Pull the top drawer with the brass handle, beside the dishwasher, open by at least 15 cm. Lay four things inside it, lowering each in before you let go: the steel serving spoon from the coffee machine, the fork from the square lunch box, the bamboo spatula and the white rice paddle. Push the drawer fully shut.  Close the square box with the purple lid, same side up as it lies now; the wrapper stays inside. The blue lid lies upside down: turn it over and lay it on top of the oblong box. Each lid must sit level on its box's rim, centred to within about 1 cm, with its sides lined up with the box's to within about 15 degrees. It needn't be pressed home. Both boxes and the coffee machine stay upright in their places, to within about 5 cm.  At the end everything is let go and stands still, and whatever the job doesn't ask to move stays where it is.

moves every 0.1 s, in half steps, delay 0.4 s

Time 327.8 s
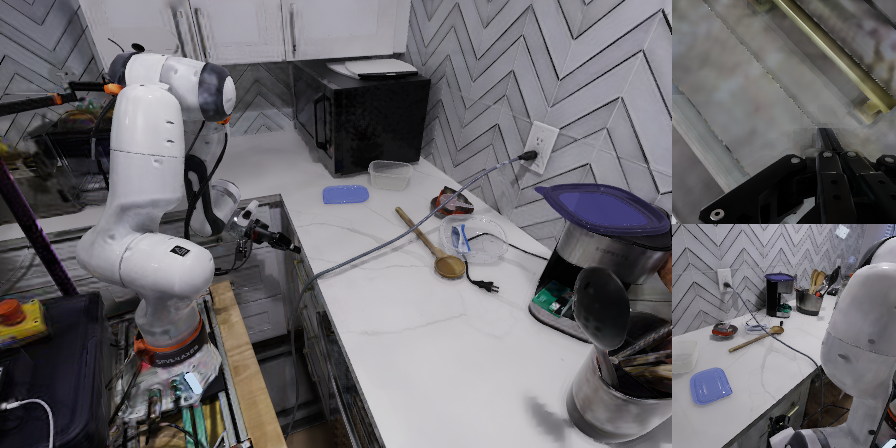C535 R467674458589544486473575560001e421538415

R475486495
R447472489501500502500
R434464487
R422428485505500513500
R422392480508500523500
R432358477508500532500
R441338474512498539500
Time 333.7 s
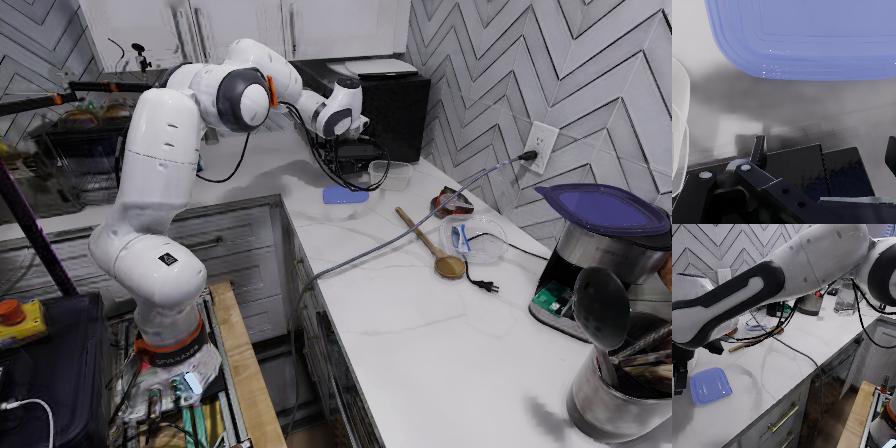C535 R504638525498595531400500493086e440541410

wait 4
R495528496498498501500
R493558495
R493568495
R498570501
R504550491503496496500
R508532477504496495500
R506516461505488497500
R502504447504480498500
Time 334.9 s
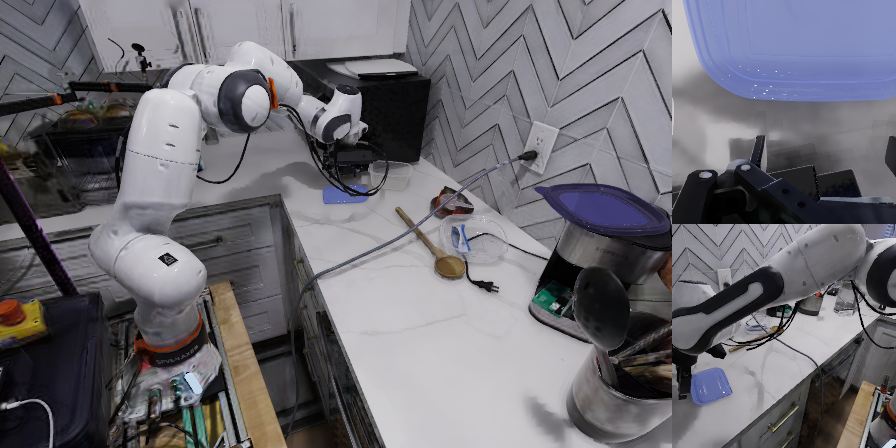C535 R502645523496596529400498492086e441542411

R496496437504474498500
R493492431503472496500
R491494428504472498500
R490494429502470499500
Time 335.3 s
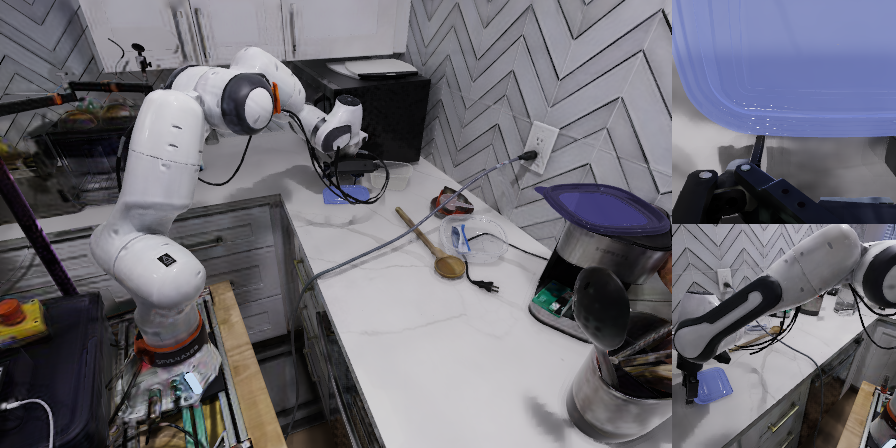C535 R502650519494596529401498486086e442541410

R491494428502470499500
R493494427500470500500
R494494446500478500500
R494494467500488500500
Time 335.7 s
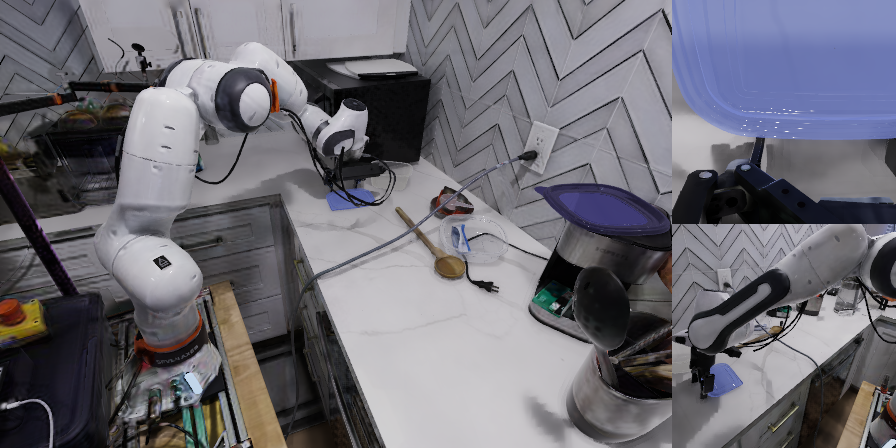C535 R502650509491595529404500472086e442538405

R493460490
R491430505500502500500
R506422503500518500495
R522428500498536501495
